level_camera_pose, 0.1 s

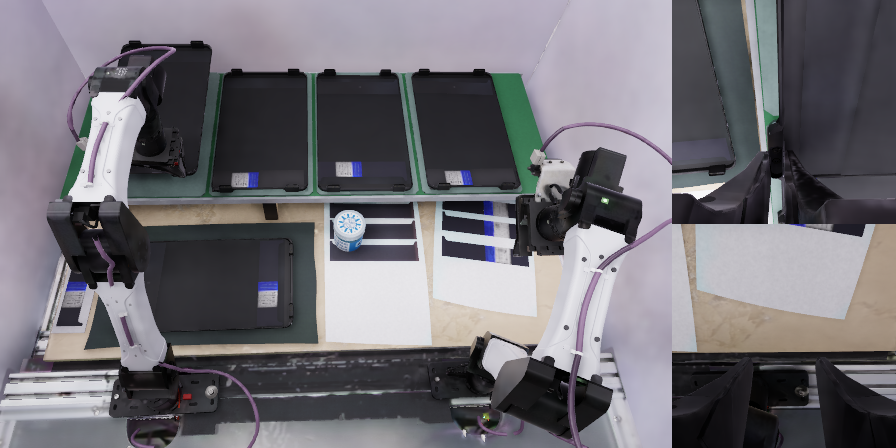R 368 740 381, -1 90 43, 100 0 4, 41. L -295 775 563, -14 99 9, -3 -10 99, 10. Camera 963, 3 87 50, 100 -3 0
R592685345499590543600500504041 L426694391486599509497490599010

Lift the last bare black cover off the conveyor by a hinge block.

R592685345499590543600500504040 L426694390486599509499490600000
